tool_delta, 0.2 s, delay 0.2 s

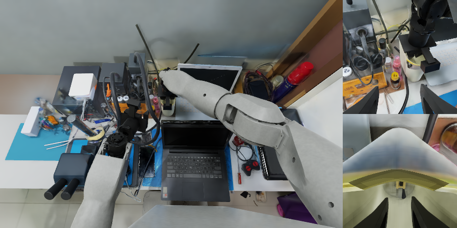R -6 824 493, -1 100 9, -100 -1 2, 27. L -113 645 324, 26 47 84, 96 -1 -29, 50. Base. Head 0 64. Camera 918, 2 90 43, 100 -2 0

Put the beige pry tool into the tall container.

R503503494502500499499 L500500500500500500499 B500500500
